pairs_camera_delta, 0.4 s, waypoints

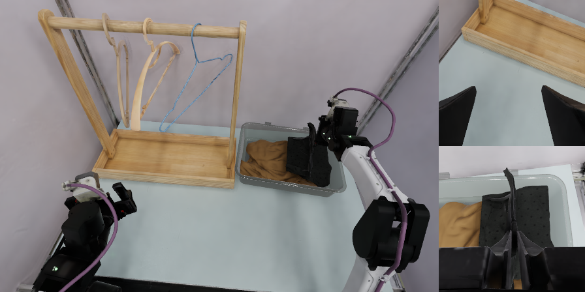R 374 -37 862, 13 -29 95, 98 16 -9, 8. L -307 147 667, -22 -53 82, 95 -30 7, 88. Camera 828, 3 -65 -76

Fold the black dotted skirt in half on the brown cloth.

R: position x=+23 y=+33 z=+25 rotation rx=-0.6 ry=+0.1 rz=-0.7 grip=-8 | L: position x=+0 y=+0 z=+0
